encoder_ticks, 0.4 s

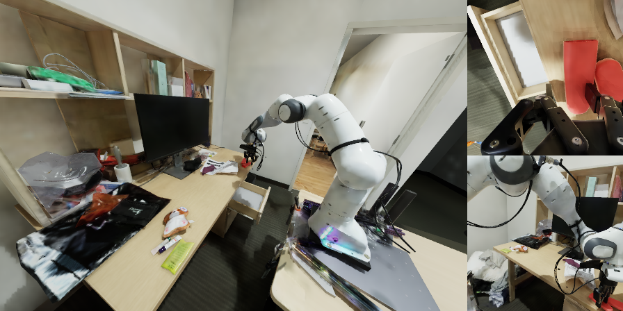R joints -18 47 -17 -93 18 137 57, 569 -366 30, -2 1 -100, 99 -15 -2, 48. Camera 180 600 554, 46 -79 -42, -83 -54 12
1847,2585,1853,986,2253,3604,2697,48

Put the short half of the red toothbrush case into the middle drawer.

1840,2619,1858,1019,2262,3617,2711,48
